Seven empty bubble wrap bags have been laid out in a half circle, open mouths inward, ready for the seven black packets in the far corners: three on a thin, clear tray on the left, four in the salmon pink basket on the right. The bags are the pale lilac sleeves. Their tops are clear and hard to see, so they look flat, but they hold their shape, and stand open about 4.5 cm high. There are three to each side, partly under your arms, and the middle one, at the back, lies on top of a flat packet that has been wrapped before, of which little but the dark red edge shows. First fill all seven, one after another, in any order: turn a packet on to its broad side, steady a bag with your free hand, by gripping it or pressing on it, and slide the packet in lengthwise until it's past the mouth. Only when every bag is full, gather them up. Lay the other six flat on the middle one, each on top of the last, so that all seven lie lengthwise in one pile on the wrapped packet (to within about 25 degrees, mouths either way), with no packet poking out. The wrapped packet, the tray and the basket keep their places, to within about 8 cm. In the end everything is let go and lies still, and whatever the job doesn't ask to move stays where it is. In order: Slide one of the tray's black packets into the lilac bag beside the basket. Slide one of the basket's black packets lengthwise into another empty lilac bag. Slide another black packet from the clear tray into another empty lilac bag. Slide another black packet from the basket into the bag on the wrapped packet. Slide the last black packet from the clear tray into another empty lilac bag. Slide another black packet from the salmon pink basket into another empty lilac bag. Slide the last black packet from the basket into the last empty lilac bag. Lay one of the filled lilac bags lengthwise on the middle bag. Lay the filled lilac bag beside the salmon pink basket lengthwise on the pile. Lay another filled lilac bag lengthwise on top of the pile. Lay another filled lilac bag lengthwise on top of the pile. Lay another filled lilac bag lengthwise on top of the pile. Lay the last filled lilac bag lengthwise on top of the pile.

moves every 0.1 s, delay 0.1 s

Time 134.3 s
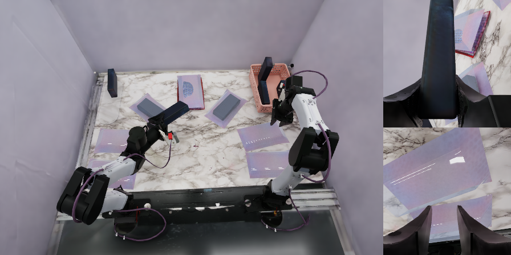C561 R602713374505597525598500482035 L477699372565510575531587462034

L531516488503507516490
L532514489503507516490
L535510490505508516490
L533507491505507515490
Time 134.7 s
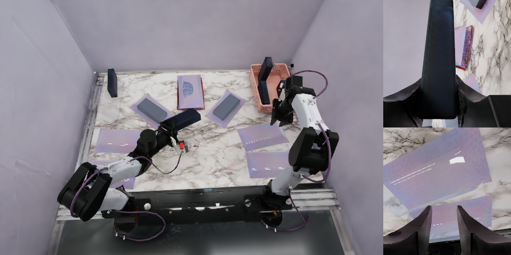C561 R602713374505597525598500482035 L488702367572516568514592463034

L534508490506507516490
L536510489505508517490
L532510490505507516490
R500507499 L534511489505508517490
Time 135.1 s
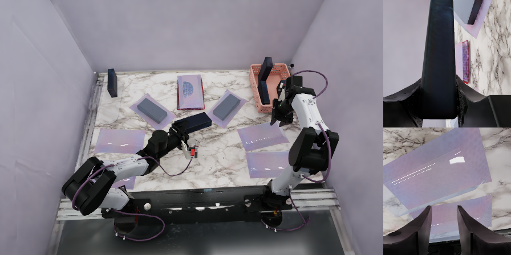C561 R602713374505597525598500482035 L501703364576522561498595469034

R499513499 L535511488506509518490
R499517499 L532511489505508517490
R499523497 L533512489505508517490
R499525497 L535513488505509518490
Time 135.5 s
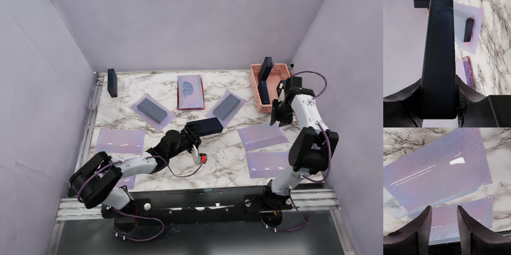C561 R602715375505597525598500482035 L513703360580528554482596477034

R499524498 L533513488505508517490
R499524499 L531522490504507516490
R500524500 L527531492504506514490
R500524500 L525538494503505513490
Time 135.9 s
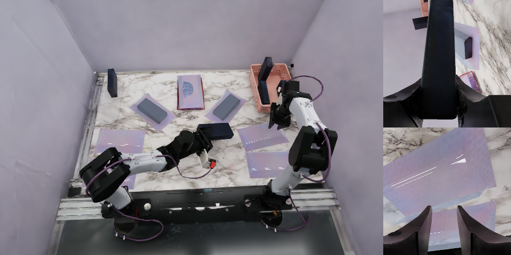C561 R602720374505597525598500482035 L525706357581535547468593485034

R500519500 L517531495502503510490
R500517500 L515520500503501505490
R500515499 L514508503503500501490
R499516498 L516505506503499499490
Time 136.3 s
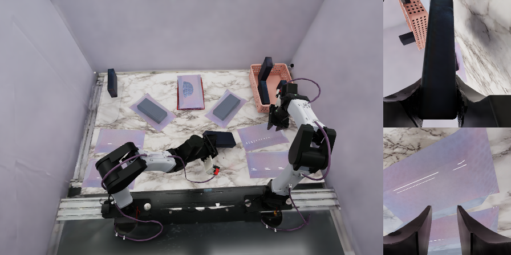C561 R602724374505597525598500482035 L530717354579545542456589486034

R499515497 L514507504503499498490
R499514497 L511506503502499498490
R499513496 L509504502502499498490
R499512496 L509501502502499498490
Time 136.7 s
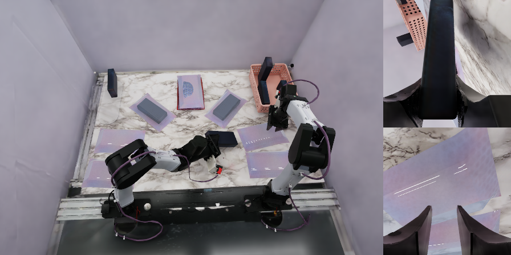C561 R602726375505597526598500482035 L533722357578545543456589487034

R499512496 L510499502502499498490
R499512496 L509500502502499498490
R499512496 L508502501
R499511495 L506501501
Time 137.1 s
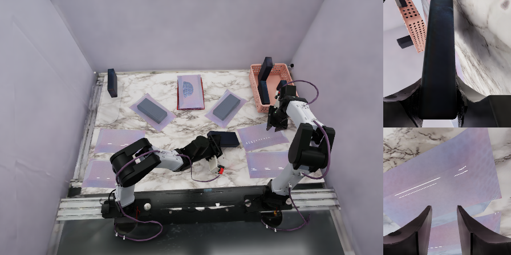C561 R602727375505596526598500482035 L536723357579544543456589488034

R499510495 L504499500
R499509495 L503496500
R498509495 L503495500
R499509495 L502495500
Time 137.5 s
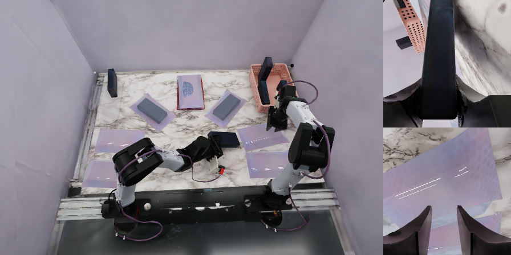C561 R602728375505596526598500482035 L536724357578545543456589488034

R499508495 L502496500
R499508495 L502496500
R499508495 L501497500
R499508495
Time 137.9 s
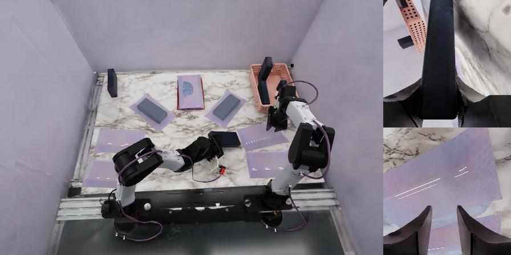C561 R602728375505596526598500482035 L537723357579543544457589489034

R499508495
R499508495
R499508495
R499508495
R499508495 L504505499500499500490
R499508495 L508509499
R499508495 L512512500
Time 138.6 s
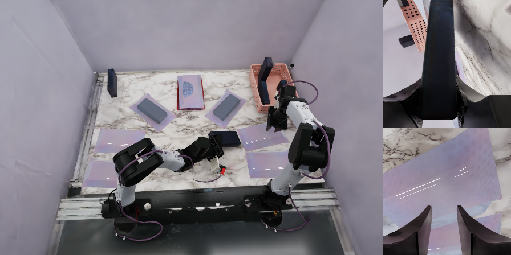C561 R602728375505596526598500482035 L537723357578543545457590489034

R499508495 L514514501
R499508495 L512511502498499501490
R499508495 L512508502497499502490
R499508495 L511501503497499500490
